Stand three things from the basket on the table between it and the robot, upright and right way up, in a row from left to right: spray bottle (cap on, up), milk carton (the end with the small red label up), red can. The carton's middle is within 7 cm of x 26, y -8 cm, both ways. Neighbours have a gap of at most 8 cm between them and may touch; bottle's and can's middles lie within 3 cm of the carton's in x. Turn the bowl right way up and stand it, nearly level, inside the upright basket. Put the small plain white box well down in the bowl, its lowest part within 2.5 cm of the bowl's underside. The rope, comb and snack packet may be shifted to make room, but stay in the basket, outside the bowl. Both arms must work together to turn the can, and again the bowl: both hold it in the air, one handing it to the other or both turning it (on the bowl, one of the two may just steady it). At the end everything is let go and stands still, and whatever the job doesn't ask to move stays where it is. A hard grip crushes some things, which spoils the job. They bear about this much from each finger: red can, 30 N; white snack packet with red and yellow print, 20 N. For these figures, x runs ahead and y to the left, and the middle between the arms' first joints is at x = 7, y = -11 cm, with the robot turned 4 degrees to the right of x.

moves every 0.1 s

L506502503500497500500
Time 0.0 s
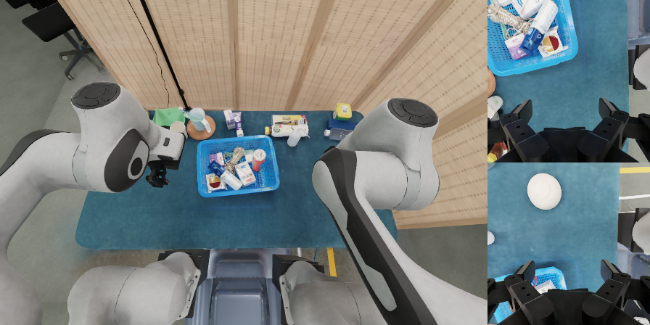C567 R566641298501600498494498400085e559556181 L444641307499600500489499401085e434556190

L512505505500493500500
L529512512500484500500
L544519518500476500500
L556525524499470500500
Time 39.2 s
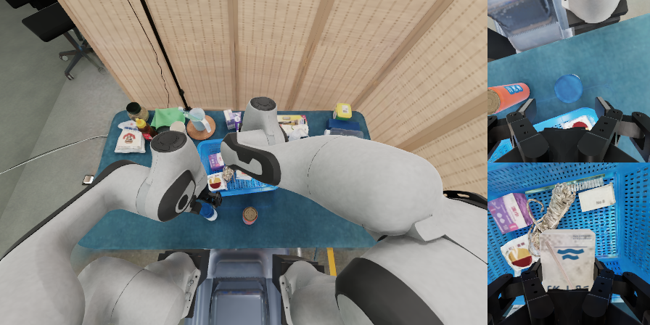C567 R504680328485598487599514491059e553553245 L468663285505598480402509520075e426555193

R500477487488533507490 L513483518487466495500
R500477487488533507490 L514486520485464495500
R500477486488533507490 L515487521484463495500
R500478484488533507490 L516487522484463495500
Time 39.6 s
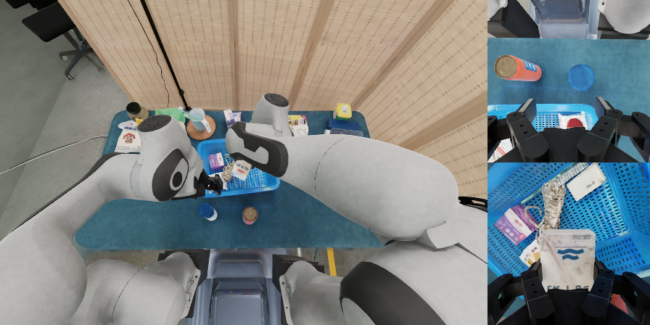C567 R503677327474595484589517457059e553552243 L471660291519595475402516485075e430552200

R501478482488533507490 L516486522484463494500
R502479481488533507490 L517485522485463494505
R502478480488532507490 L517484522485463494505
R502478480488532507490 L517484522485463494500
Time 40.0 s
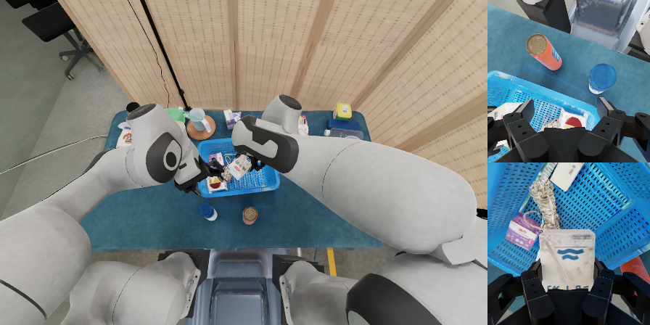C567 R502674325463592485568516429059e554551239 L475658298534590474416518449080e432550207

R501478481488533508490 L517484523486463494500
R501478481488533508490 L517485524486463493500
R501478481488533508490 L517485525487463493500
R501479482489533507490 L517486527488463494500
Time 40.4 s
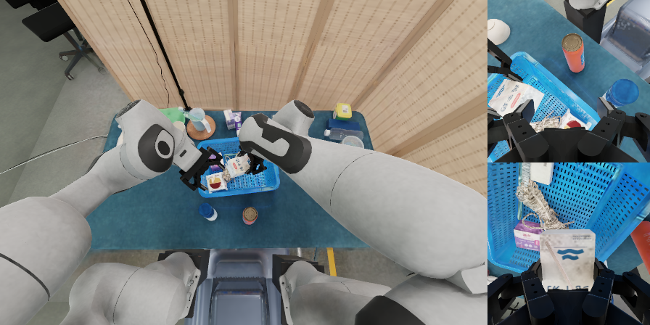C567 R502671323452587489540510409059e555550234 L479655304548585479440515421080e433549211

R501479483490533507490 L517486527488464494500
R501480484491530507490 L518486527488464494500
R502481486493528506490 L518486528488463493500
R503484488495522504490 L517487526489466494505
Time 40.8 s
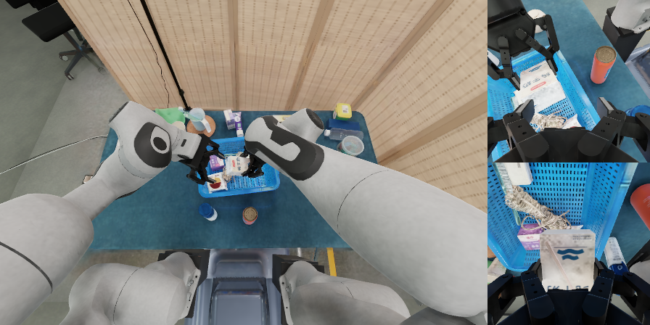C567 R501667320445583495511501401059e555549228 L482653312559580490473508404081e434549212

R503487490497516503490 L515489523489469495505
R502489492499510502490 L513491516491476496500
R501491493500506502490 L511492511493482497500
R501492494501504502490 L509494506496489498500
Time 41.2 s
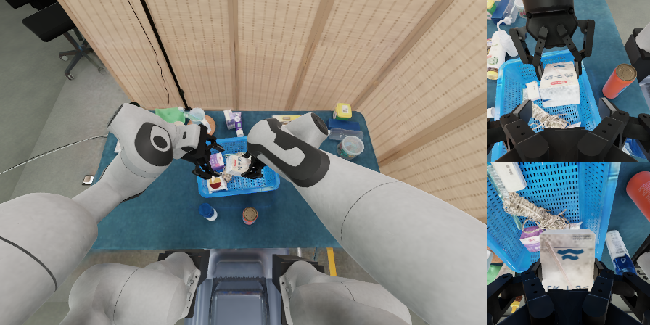C567 R502666319444583497502498400059e555548224 L485651318563577498495502400085e434549212

R500492495501503502490 L507495502497493498500
R500492495 L507496500498496499500
R501492495 L506496499498497499500
R501494496 L506496499499497499500
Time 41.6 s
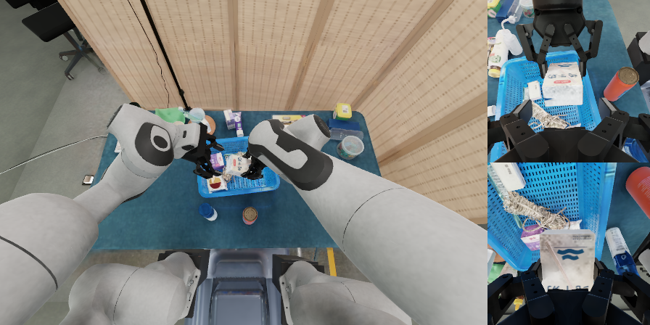C567 R502665319443582499499499400059e555548222 L485651318564577499498501400085e435549212

R500496497 L506496499499497499500
L505497499
L503497499
R500502501 L501497499
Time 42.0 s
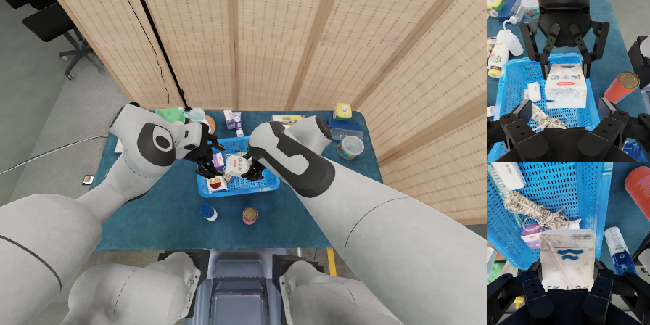C567 R502664318443582500499500400059e555548220 L486651318564577500500500400085e435549212

R500502501 L500497499
R499502501 L500497499
R499502501 L500498499
R498502501
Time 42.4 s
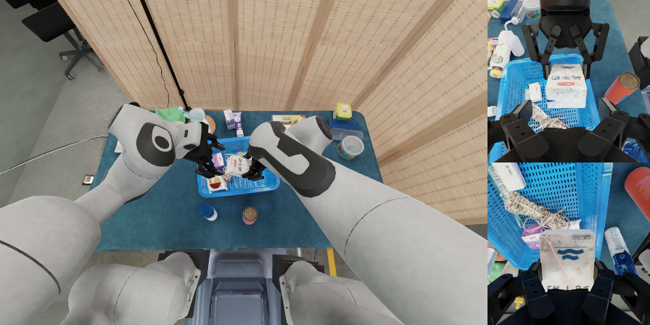C567 R502664318443582500499500400059e555548220 L486650318564577500500500400085e435549211

R498502501
R498501501
R498501501
R499500502
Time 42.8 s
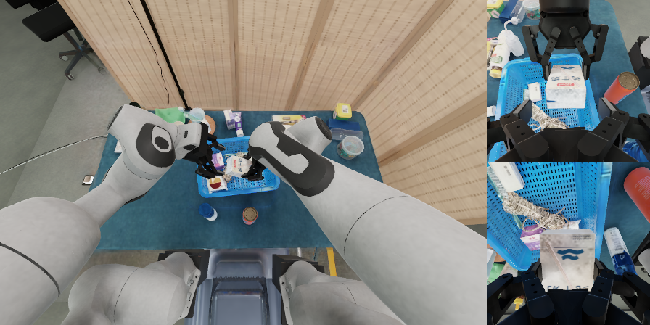C567 R502665318443582500499499400059e555548221 L486650318564577500501500400085e435549211

R499499502
R499498502
R499498502
R499498501
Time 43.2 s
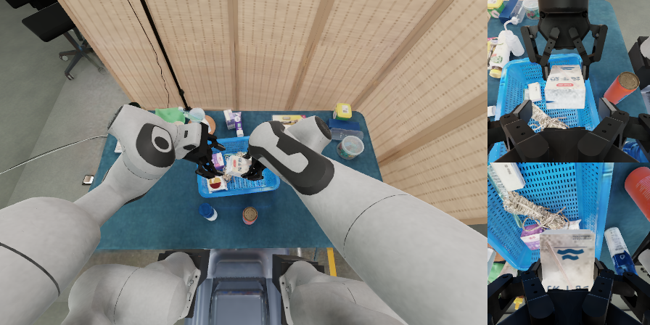C567 R502665318443582500499499400059e555548221 L486650318564577500501500400085e435549211

hold
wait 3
L506507500499501501500
L511514500499501502500
L518522501499501503500
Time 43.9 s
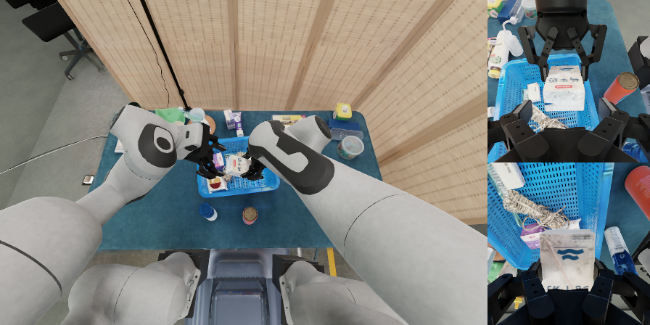C567 R502664318442582500500499400059e555548221 L488651318564577500500500400085e436549212

L523529503499501504500
L522529503499501503500
L520526503
L513519504
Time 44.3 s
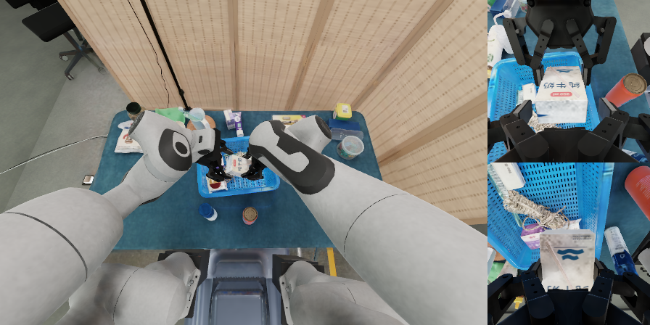C567 R502664318442582500499499400059e555548221 L493658317562579499500499400085e437548217

L509514505
L505508505
L504505505
L504503505502501500460
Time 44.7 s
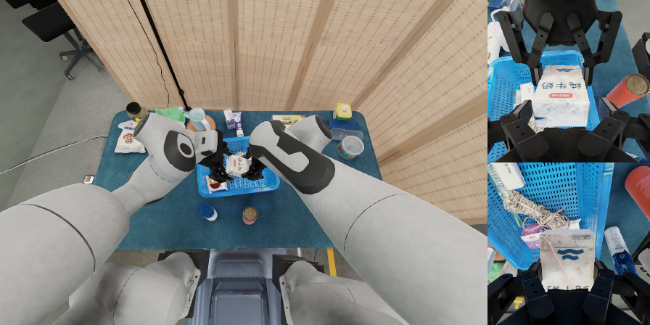C567 R502664318442582500499499400059e555548221 L494660317561579499501498400084e438548219

L504503505502502500460
L504503504502502500460
L503503504501502500460
L503502502500501500460
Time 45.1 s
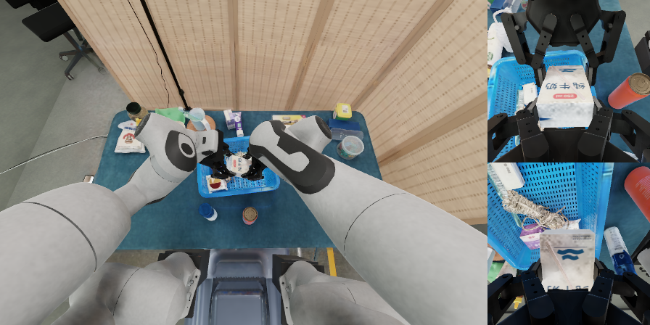C567 R502665318442582499500499400059e555548221 L494660318561579500500499400060e438548219

L503502501500501500460
R499499501501500499526 L502501500500501500460
R498498500501500499526 L501501500500501500460
R498498500501500499526
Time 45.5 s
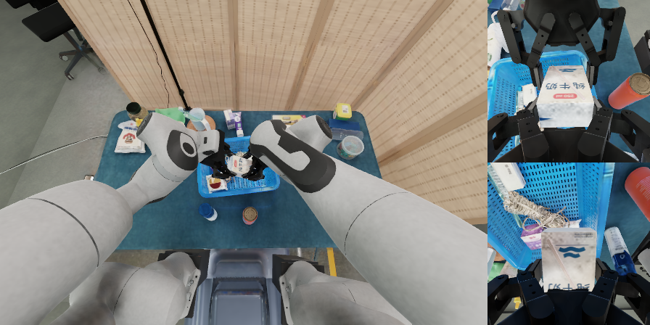C567 R502664318442581500500499400070e555548221 L495661318561579499499499400059e438548220

R498499499501500499519
R507492497500500499510 L498496502
R514484497 L497493503
R532477496500496497500 L497493499501499502490
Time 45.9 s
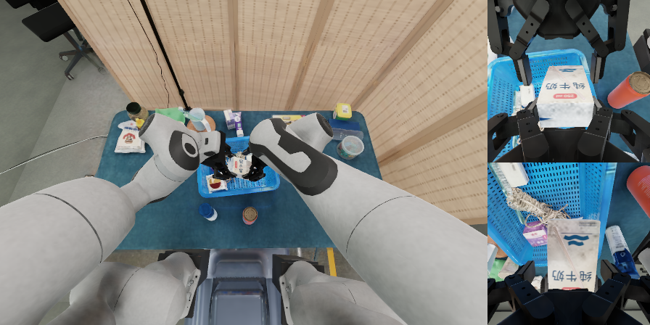C567 R503662319442582500501501400085e555548219 L495662318561579498499499400059e438548221

R549472496501493496500 L496494492501499505490
R566484495504485492500 L494495477500499514490
R576498495507478490500 L491497463500499522490
R579512493508472488500 L489497450500498530490
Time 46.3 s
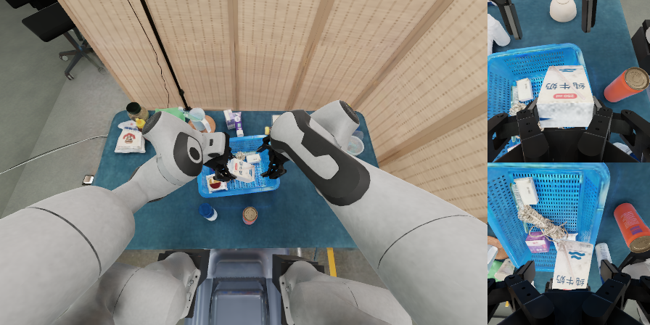C567 R520656318450586497516506402085e557548214 L495661314551586497497498400059e438549216

R579520493508469488500 L485497443501497533490
R578523493508468488500 L480498441502496536490
R577525494507467488500 L474499440503496536490
R578526494507467488500 L470500441502496537490
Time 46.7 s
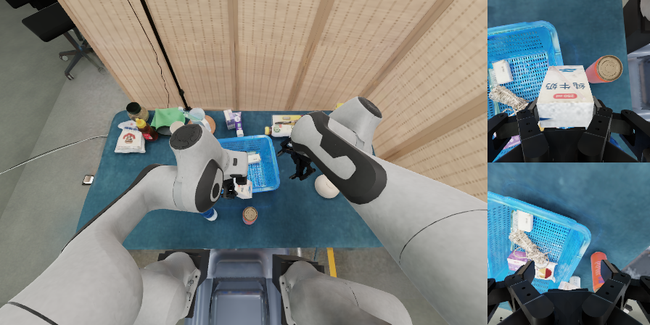C567 R543661317464593492547511412085e558548215 L496661298522597497495498400059e439553199

R578526494507467488500 L468500443502495538490
R578526495508467488500 L468506449502495536490
R579526497509467487500 L469512456503495533490
R579527498509467487500 L470525466503495528490
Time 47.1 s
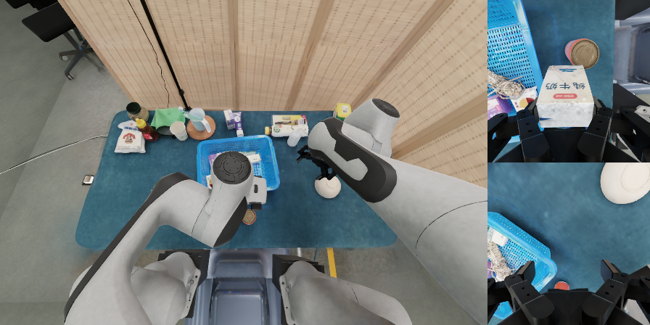C567 R566666316479597491574510433085e560548218 L493661284493600501495500400059e441558186

R578528496509467487500 L470539471501494524490
R578529496509467487500 L471562476498494519490
R578530495510468487500 L470584477495494516490
R568541495508474489489 L471597478493495512460
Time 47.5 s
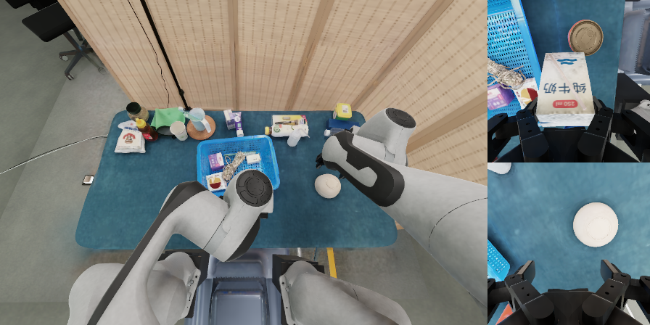C567 R588672315494600497592504460083e562548220 L493663283483598507496506400060e444561182

R500500500500500500500 L500500500500500500460
R500500500500500500504 L500500500500500500460
R491493503500500500511 L500489500
R499495502501498499509 L497492498
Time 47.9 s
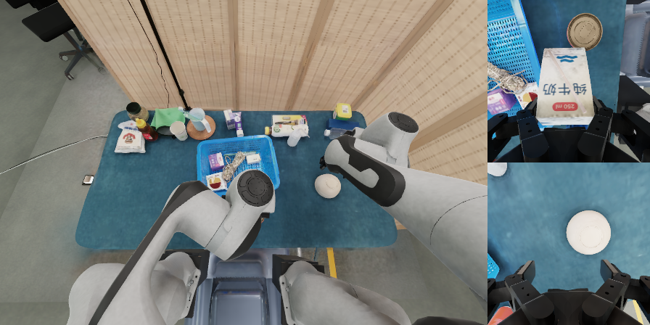C567 R591673316496600499593503463085e563548221 L495664283484598508494507400060e444560184

R502499498 L493496497
R502501497 L491498497
R502502496 L491499497
R502502496 L491499497
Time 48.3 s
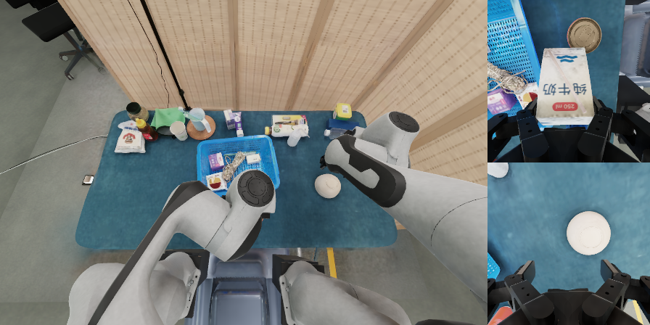C567 R591672316496600499593503463085e563548220 L495663283484598507494507400060e443560183

R502502496 L492499498
R502502496 L494499500
R501502496 L495500501
R501502497 L497501502
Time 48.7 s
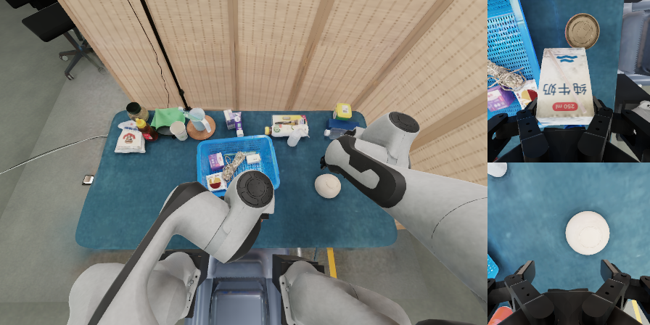C567 R591673316496600499593503463085e563548220 L493663282483598507495506400060e443561182

R500501498 L498501502
L499501501
hold
hold
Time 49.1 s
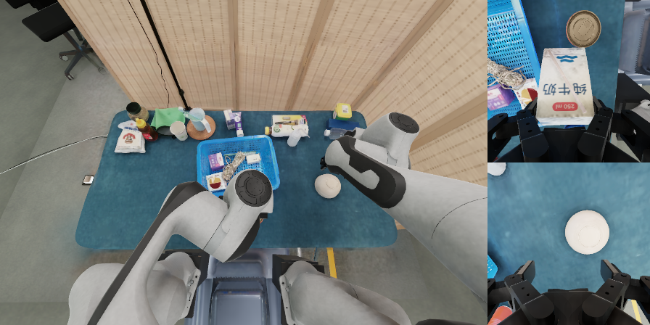C567 R591673315496600498593503463085e563548220 L493663283483598507495506400060e444561182

hold
hold
R495498499498503502489 L501497501
R490497499497505504489 L500493501
R478492499494511509494 L497483503
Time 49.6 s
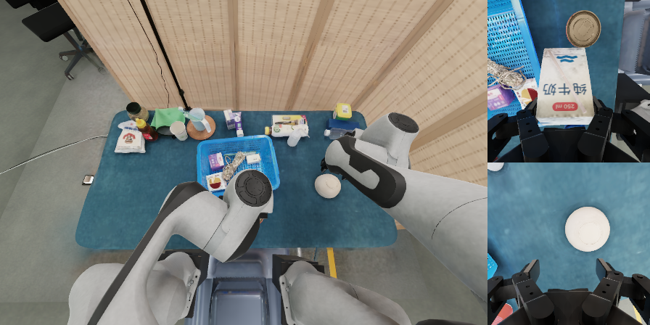C567 R590673314494600496592504462074e563548220 L492663283483598507495506400060e443561181

R466486500491518514500 L495474504
R456481502488522518500 L495470511500500498490
R450478504487525520500 L495469517500500496490
R448478505486526520500 L497477526499499493490
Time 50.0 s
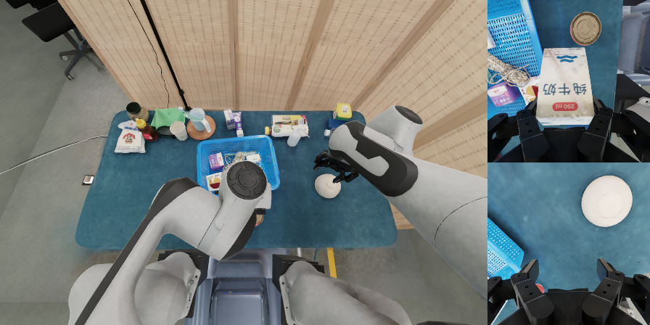C567 R578669312476596487582513444076e563548220 L491656285487599507496506400060e443562180

R449480505485527520500 L499485533497499491490
R449481505484527520500 L501493538496498489490
R450482505484527521500 L505498542495498487490
R450483506484527521505 L510502545495498485490
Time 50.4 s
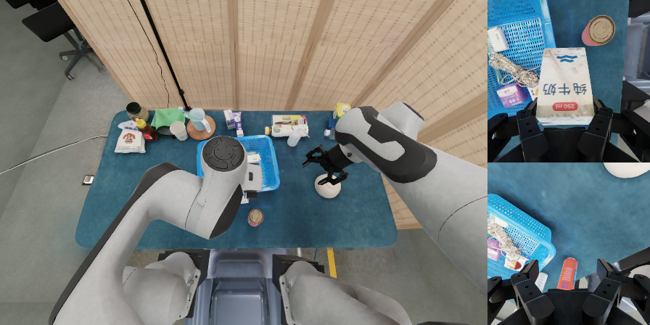C567 R563662310453587483562519424076e563548221 L489653294496600504498504400060e444559185

R451484506483527521505 L512503547495498484490
R451484506483526521505 L513504544496499485490
R451484506483526521500 L512504542496499486490
R450484505483526521500 L511504533497499489490
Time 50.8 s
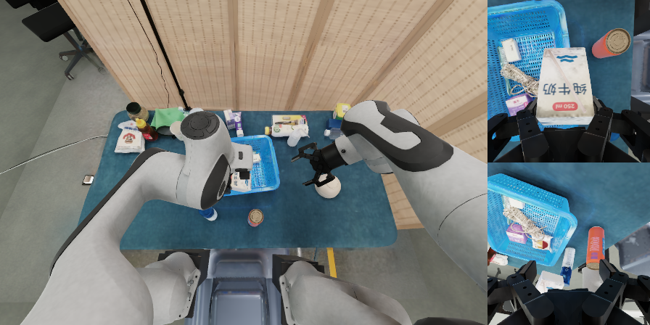C567 R548656310432572485538517409081e563548221 L491653304510600501500501400060e445554196

R450485502482527521500 L510503526498499492490
R450486500483526520500 L510502518499499495490
R450486499483525519500 L509502513500500497490
R451490498486520515500 L508501510
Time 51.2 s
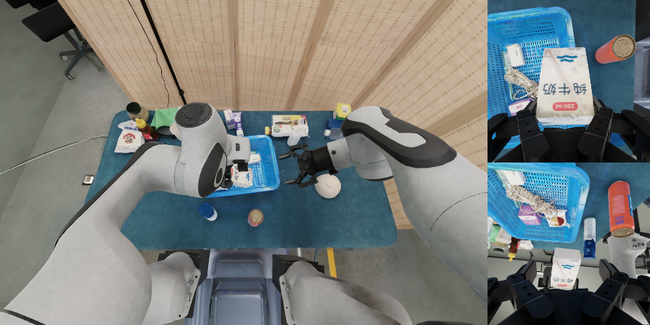C567 R534653310416554493513507401081e563548221 L491653308514599499500499400060e445552201

R451494497489516511500 L507501509
R454500498493511506500 L506502508
R458506500496508502500 L506502508
R468509502497506499500 L505502506
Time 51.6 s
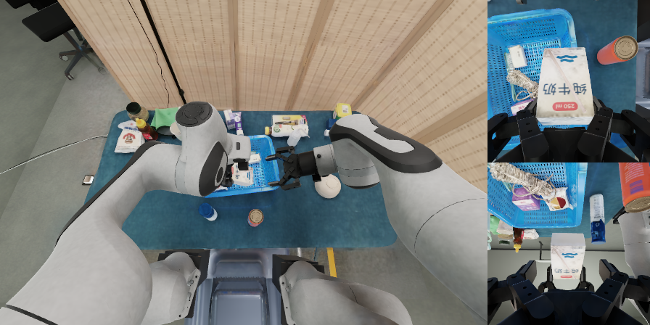C567 R521652309411546496505502400081e562548219 L492653309515599500500500400060e445552202

R477509504498505498500 L504502504
R488507505498505498500 L503501502
R495505506499505498500 L502501500
R499504506499505498500 L502500499
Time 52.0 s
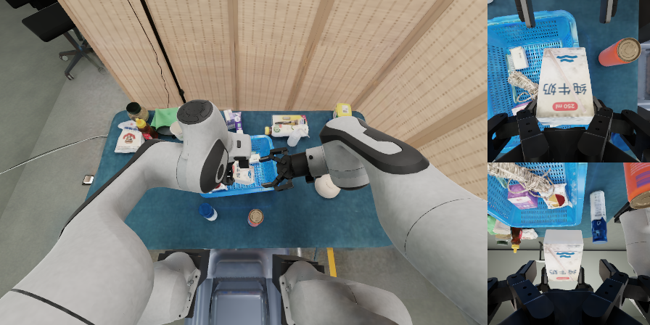C567 R516653308411546496505501400081e561548219 L493654310515599499500499400060e445551204

R499504506499505498500 L501499498
R499504506499505498500 L501499498
R499504506499505498500
R499503504499504499500
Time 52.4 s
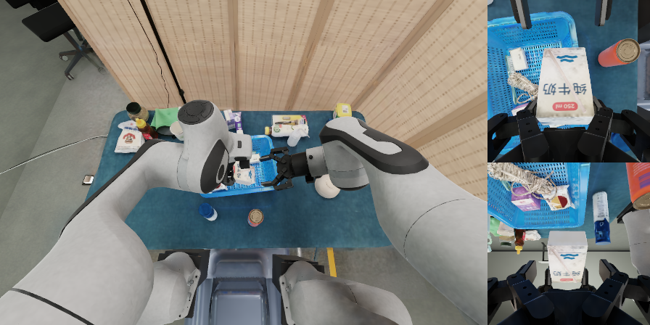C567 R517653310411546498502501400081e561548219 L493654310516599499500499400060e445551204

R498502502
hold
hold
hold
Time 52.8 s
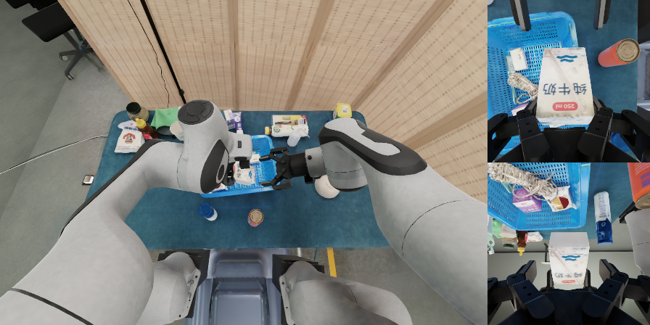C567 R516654310412547500500500400081e561548218 L493654310516599499500499400060e445551204

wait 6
L499501499
L499501499
L499501499
L499501499
hold
hold
hold
hold
R493503499
R485507499
R474512498499499501500
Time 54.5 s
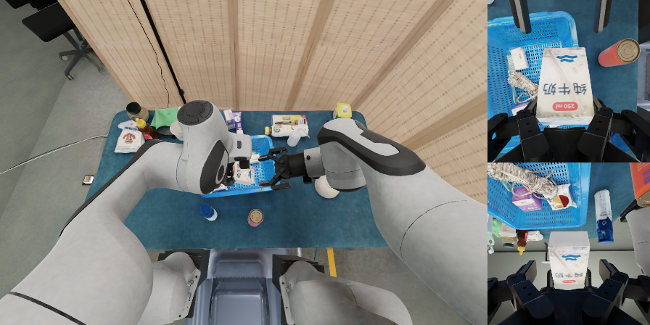C567 R514654310411546500500500400081e561548219 L493653310516599500500500400060e445551204

R465518498
R467519499
R472519500
R482515501
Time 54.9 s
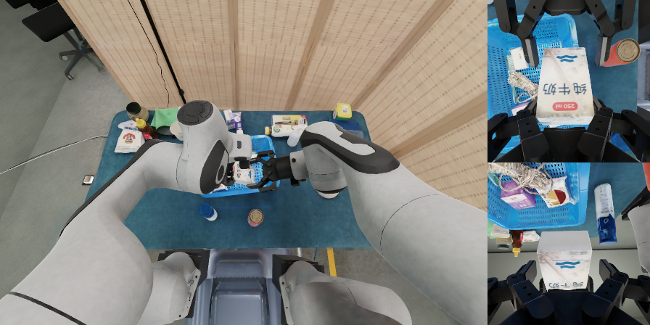C567 R504657309411546499501498400081e560548221 L493653310516599500500500400060e445551204

R490511502
R496508503
R499506504
R499505504502499500460
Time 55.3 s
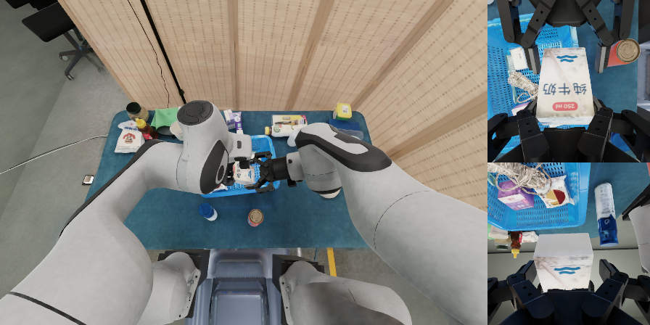C567 R503659308411546499500498400080e559548222 L493653310516599500500500400060e445551204

R499504503502499500460
R499504503502499500460
R499504503501499500460
R498503501500499501460
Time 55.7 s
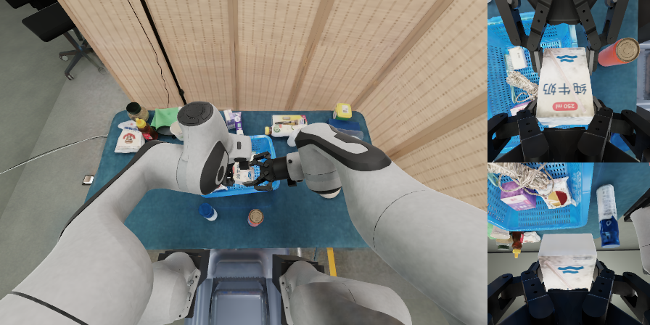C567 R503659309411546500500499400059e559548222 L493654309515599499500499400060e445551204

R498502501500499501460 L501498502
R499502501500499501460 L501497502
R499502501 L502497502
L502497502
L502497502
L502497501
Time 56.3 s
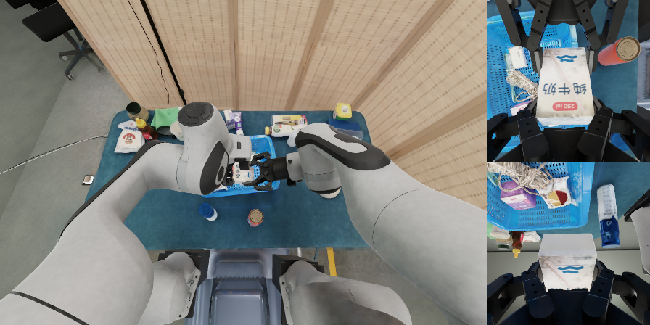C567 R503659309411546500500499400058e559548223 L493654309515599499500499400060e445551204

L502497501500500499518
L502497501500500499518
L502497501500500499518
L501499500499500500513
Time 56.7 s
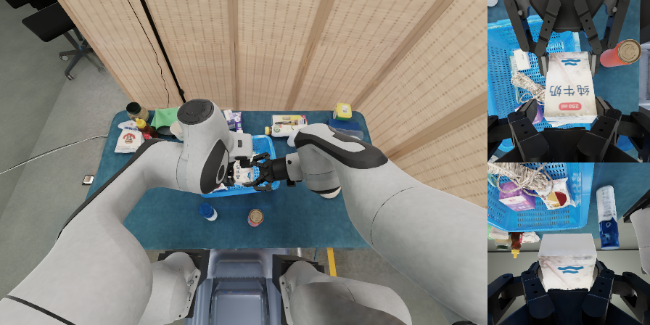C567 R503661309411546499501499400059e559548224 L494652311516599501500501400076e445551203

R500497502 L498505497498499497505
R500494502 L497509495497499494500
R500492502 L497510495497500486500
R500493501 L495511495498501480500
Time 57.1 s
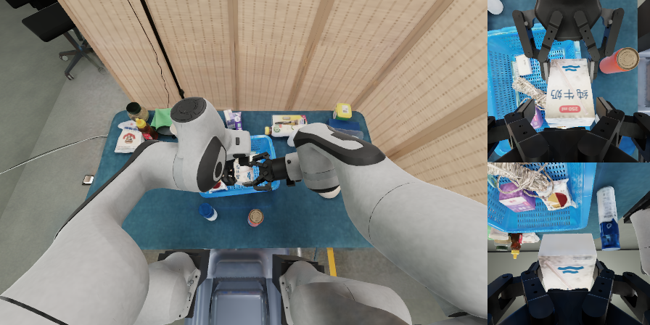C567 R502661310411546499501499400059e559548225 L495651311524597500502500400078e444551203

R500494500 L494512495499501474500
R501495498 L493513496500501471500
R501496497 L494514495501501473500
R501496497 L494514495502501475500
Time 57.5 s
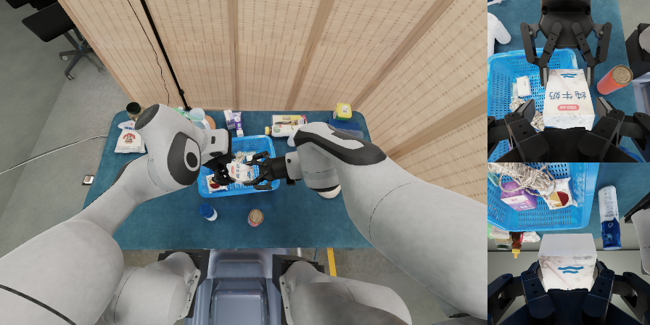C567 R502660310411546499501500400059e559548225 L495650311551586499501498400078e439551204

R501497497 L496514495502501482500
R501498497 L497513495501501488500
R501499496 L498513495500501494500
R501500496 L498513496
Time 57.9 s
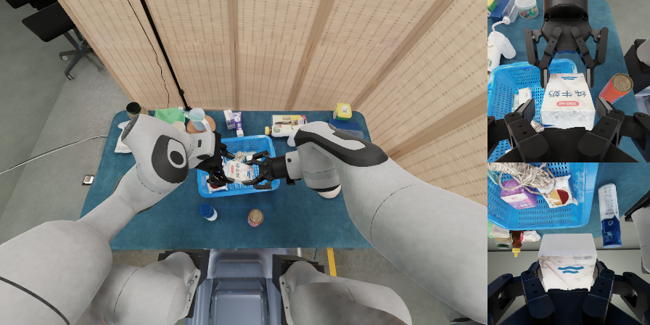C567 R502659310411545499501500400059e559548224 L494650311562578500501499400078e436550205

R502501497 L498513495500501499460
R502501498 L498514495500501500460
L498514495499501500460
L497512497500500500460
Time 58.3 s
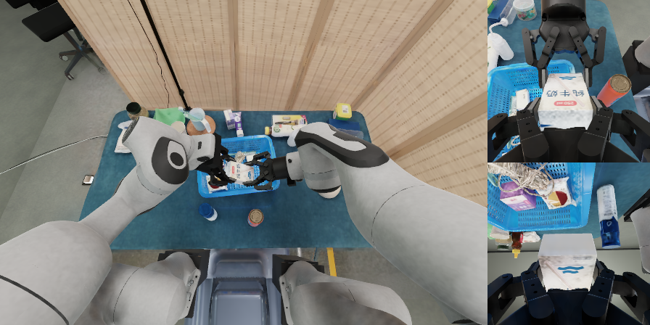C567 R503660309411546499501499400059e559548224 L495651310563577499500499400060e436550205

L496510500500500501460
R499498501 L496509501501500501460
R499498501 L496508502501500502460
R499498502 L496508502
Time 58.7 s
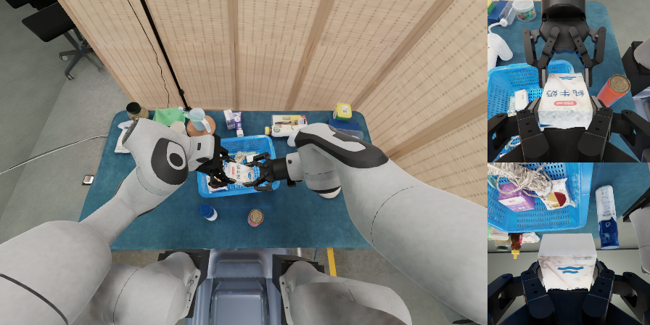C567 R503660309411546499501498400059e559548224 L495652309564577499500498400060e435550205

R499498502 L496508502
R499498502 L496508502
R499498502 L496508502
R499497502501500500526 L496508502
R499497502501500500526 L496508502
R499497502501500500526 L496508502
